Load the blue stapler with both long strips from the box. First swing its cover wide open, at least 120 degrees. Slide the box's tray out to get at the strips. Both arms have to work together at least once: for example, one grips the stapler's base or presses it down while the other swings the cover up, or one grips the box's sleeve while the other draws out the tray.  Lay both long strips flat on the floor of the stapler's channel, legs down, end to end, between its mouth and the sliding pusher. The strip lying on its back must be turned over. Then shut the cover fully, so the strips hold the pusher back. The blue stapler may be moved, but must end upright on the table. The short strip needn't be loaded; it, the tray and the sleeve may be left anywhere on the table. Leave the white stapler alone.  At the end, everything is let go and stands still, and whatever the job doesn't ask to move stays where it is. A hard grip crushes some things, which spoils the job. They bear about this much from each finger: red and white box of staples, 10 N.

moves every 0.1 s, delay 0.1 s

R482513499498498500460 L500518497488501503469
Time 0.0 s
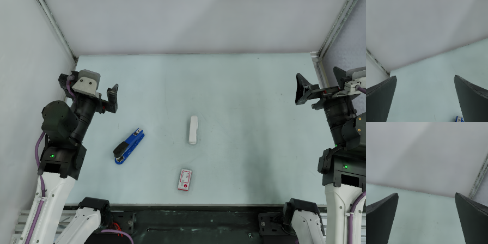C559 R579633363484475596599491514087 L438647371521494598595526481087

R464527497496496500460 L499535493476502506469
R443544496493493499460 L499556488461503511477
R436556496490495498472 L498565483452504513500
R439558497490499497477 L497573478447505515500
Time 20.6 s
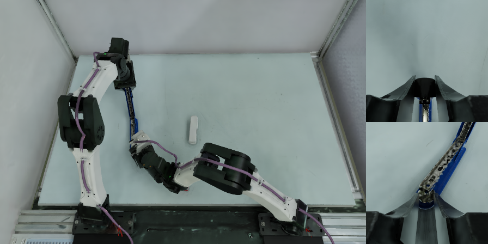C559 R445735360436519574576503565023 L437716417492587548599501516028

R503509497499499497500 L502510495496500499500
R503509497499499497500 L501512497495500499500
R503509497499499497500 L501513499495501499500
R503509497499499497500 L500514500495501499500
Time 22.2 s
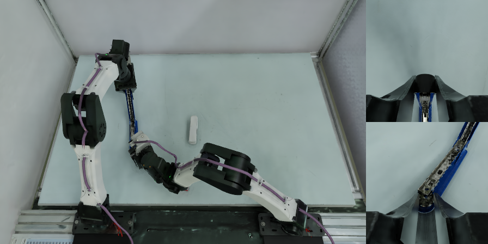C559 R444735359435519573575503566023 L436721418493589545599500516028

R507509501500501496500 L500497500
R507509501500501496500 L500497500
R507509501500501496500 L500497501
R507509501500502496500 L500498501
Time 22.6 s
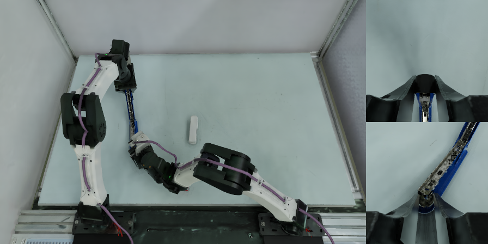C559 R444735359434519573575503566023 L436721417493590544599500515028

R507509501500502496500 L500497501
R507509501500502496500 L500496500
R507509501500502496500 L500493498
R507509501499501496500 L500492497
R507509501499501496500 L500490496
R507509501500501496500 L500491496501500500518
R507509501500502496500 L499490496501499500518
R505502502501502500500 L499489500503499500515
R502495503502502503500 L499485513509499501500
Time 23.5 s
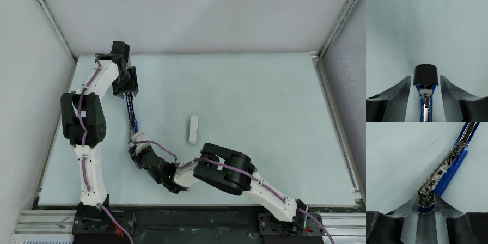C559 R444735359434519573575503566023 L437723412494593536599501515044

R500491503503501505511 L499477515511499501500
R499487504503502507511 L500470514512499501500
R502484501503502507509 L501461509512499500500
R506480499504503507500 L502453506513499500500
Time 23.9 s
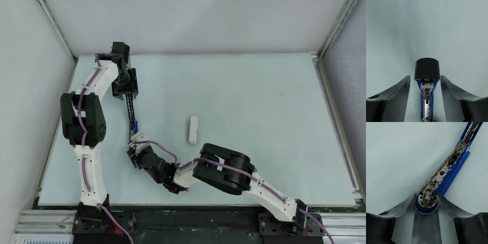C559 R443735359433518572574504567033 L437722410494594534599501515045

R511476493503503507500 L502450501513499500500
R515473488503503506500 L503451497512499501500
R521466481503503505500 L504458491511499501500
R523458476503503506500 L504465487509499501500
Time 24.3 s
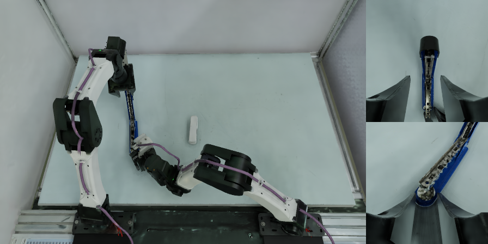C559 R447736356433519572573504568034 L437711406494593537599500514045

R518441484500506507536 L504474483509499501500
R513430493495509508536 L503478483510499501500
R515429500483518507526 L505485483512501500500
R522432503473525506500 L508488486515504500500
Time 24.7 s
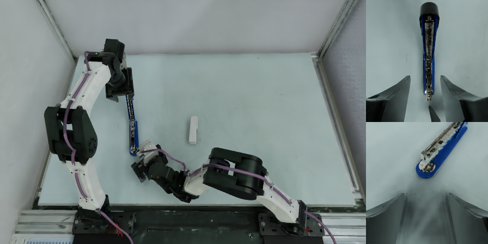C559 R454734348435529570574503567069 L438706395495593535599501513045

R528443501465530503500 L512492492519507499500
R533454499460533500500 L516494499522510498500
R540468498457534496500 L521496505525515497500
R546477496454534494500 L525498509527519496500
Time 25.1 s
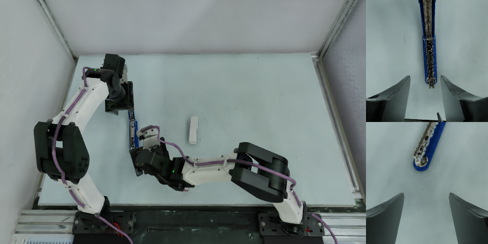C559 R459724345452556568587519545069 L439708382497593537600500507045

R548479493453533493500 L528499513529522496500
R546480488452532493500 L531499515530523495500
R546489484456529493500 L531496519531523495500
R547499480459525492500 L531494520531522494500
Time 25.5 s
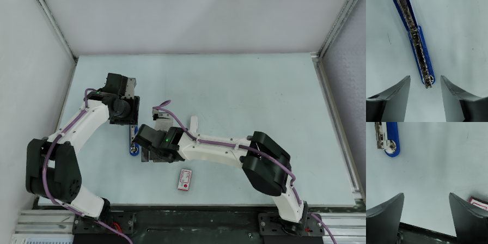C559 R471720345478587545597522506069 L445715374509588546599497487045

R547507479470519495500 L529491522530521494500
R541507483480513499500 L528489522529519494500
R530506490492508504500 L526487522527517495500
R521499496500504507500 L525486521526516495500
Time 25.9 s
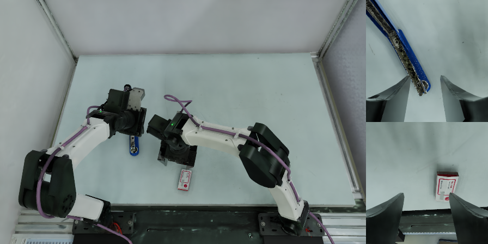C559 R489728338498599513598504480069 L450720371521582554595496468045

R501483507507502512500 L522484522524513495500
R486474516510501515500 L520483522522511495500
R479473520511500515500 L516480524520508496500
R480476519511500513500 L514479524518505496500
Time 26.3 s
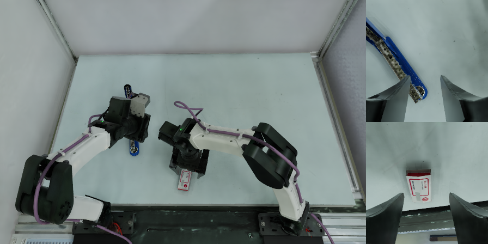C559 R496732333502600506598500478069 L454722370530577557590497457045

R482476518511500512500 L511479524516503496500
R483477519511500512500 L510480522515502496500
R485478518510500511500 L509481521514502496500
R489483515508500508500 L508481520514501497500
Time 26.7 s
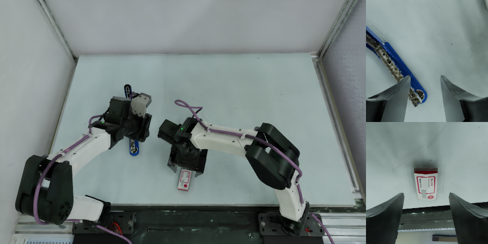C559 R494729334496599509597506478069 L455721371532575559589498455045

R494492511506500504500 L508482520513501497500
R498500507503500501500 L507483518512501497500
R500503503 L505487516510500498500
R501503501 L503490513508500498500
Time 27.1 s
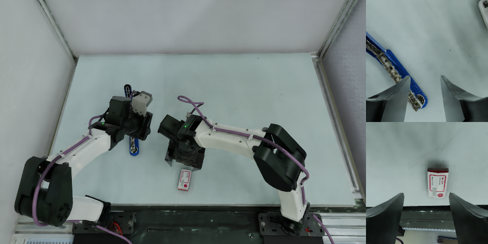C559 R491725337489598515597514478069 L457719373534570563588499453045

R502503499 L502492510506499499500
R503503499 L501494507504499499500
R502503498 L500497504
R502503498
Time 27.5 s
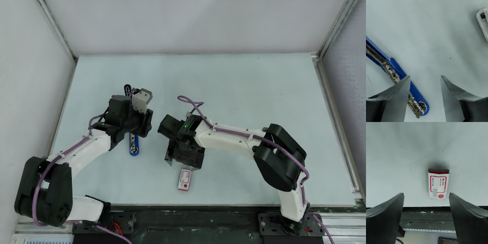C559 R491725338489598516596514478069 L458717376535566567588501453045

R502502498
R501502498 L498502499
R501502499 L498502498
L499502498
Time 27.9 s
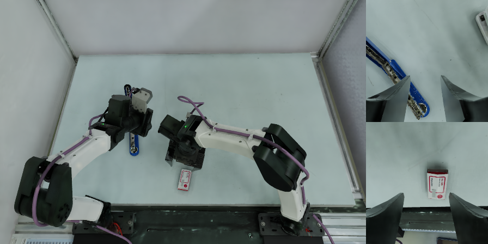C559 R492726338490598516597514478069 L458716376535565567588501453045

L499501498
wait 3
L500502499
L500502499
R502507499499498498500 L500502499
R504513500499496497500 L500502499
R506520499498497495500
R506525498497498494500
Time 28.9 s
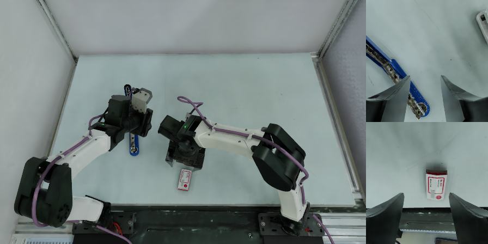C559 R492727337491598515597512480069 L457716376535565567588501453045

R505525498497499494500
R503523499497499495500
R503519499498499496495
R502516499498500497495
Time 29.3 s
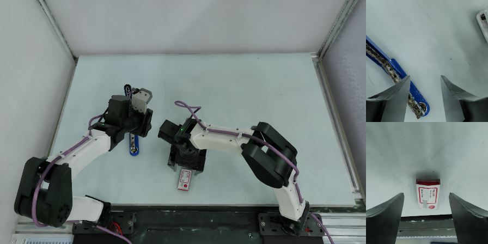C559 R494734336498599511598504481069 L457717376535566567588501453045

R501511500499500498494
R500508501499500499494
R499505501500500500494
R499503501500500500494
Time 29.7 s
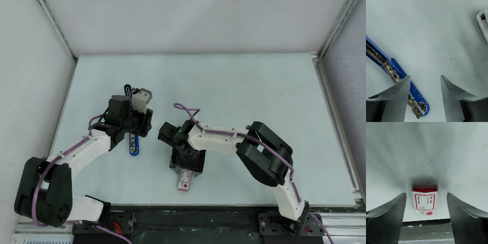C559 R495737336500600509598501481061 L457717376535566567588501453045

R499502501500500500494
R499502501500500500494
R499502501500500500494
R499502501500500500494
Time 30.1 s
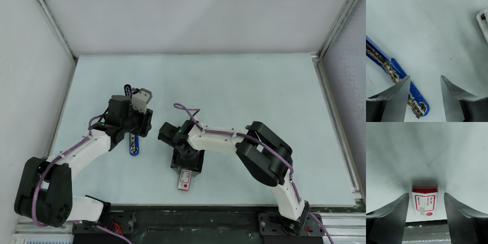C559 R495738336500600509598501481053 L457717376535566567588501453045

hold
hold
hold
hold
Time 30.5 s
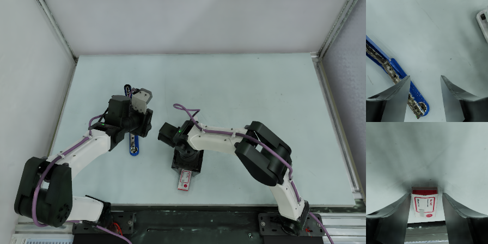C559 R495738336501600509598501481048 L457717376535566567588501453045

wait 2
R499499500500500500495
R499499500500500501495
R499499500500500500495
R499499500500500500495
R499499500500500500495
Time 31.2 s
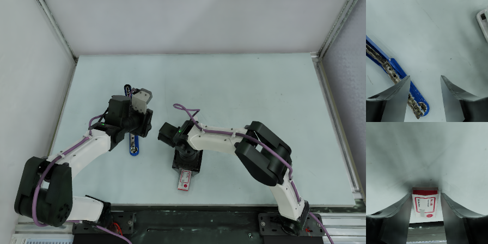C559 R495738336500600509598501481043 L457717376535566567588501453045

R499499500500500500495
R499499500500500500495
R499499500500500500495
hold
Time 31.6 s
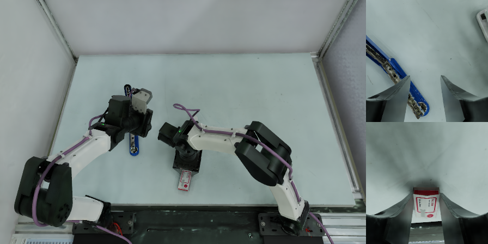C559 R495738336500600509598501481038 L457717376535566567588501453045

R509494503500508500508 L513502490501504499508
R520489506500515500500 L526505479502508498508
R533488510500525501500 L542509465504513496506
R545487511500532501500 L551507458506516495500
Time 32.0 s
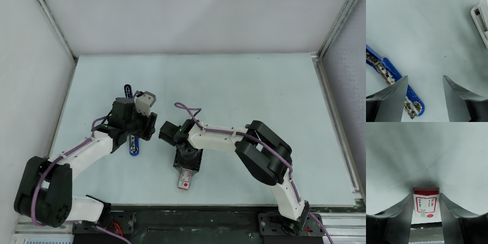C559 R497738338501600509597501476038 L462720371538567564586500449053

R548488512501537501500 L555502460509516492500
R545490513502539502500 L558499463511516491500
R540494513502538502500 L558499464511515490500
R539498512502536502500 L558499464511515490500
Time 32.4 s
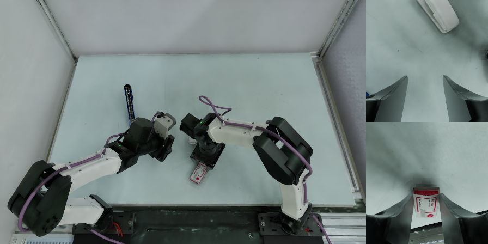C559 R512737342505600506584499446038 L479725355553565555573499432053

R532501511503531502500 L558499466511513489500
R527503509503527502500 L556503467509511490500
R515501505503518502500 L550507472507506491500
R507498503503512502500 L544507478506501492500
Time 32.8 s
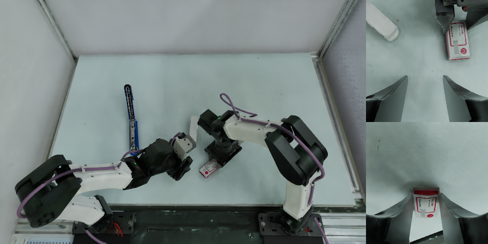C559 R523738345507600504565499424038 L496729340566559547558500419053

R503497500503506502500 L535504487505497492500
R502497499502504501500 L528502492504495493500
R503497498502504501500 L518494501504494493500
R503497498502503501500 L513489507504494493500
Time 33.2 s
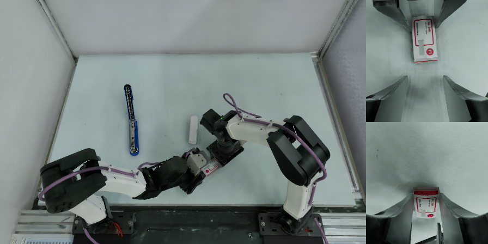C559 R523739346506600505561500421038 L506736332568558545555501417053

R503497498502503501500 L510485510504495493500
R502497500 L509486509504496493500
R500498501 L508487507503498494500
L508488506503499495500
